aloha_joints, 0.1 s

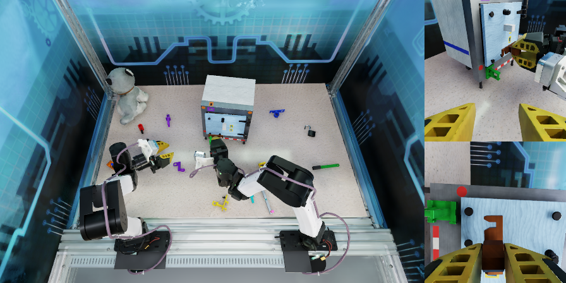R joints 56 119 49 67 46 -91, 363 30 131, 98 19 -5, 3 6 100, 16. L joints 13 82 22 38 70 20, 307 212 149, 51 -85 -14, -85 -52 0, 38. Camera -151 34 984, 51 1 -86, 0 -100 -1
[0.226, 1.426, 0.386, 0.658, 1.222, 0.353, 0.41, 0.986, 2.080, 0.852, 1.178, 0.801, -1.596, 0.17]

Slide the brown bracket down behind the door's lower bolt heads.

[0.226, 1.426, 0.386, 0.658, 1.222, 0.353, 0.41, 0.966, 2.133, 0.896, 1.256, 0.765, -1.603, 0.00]
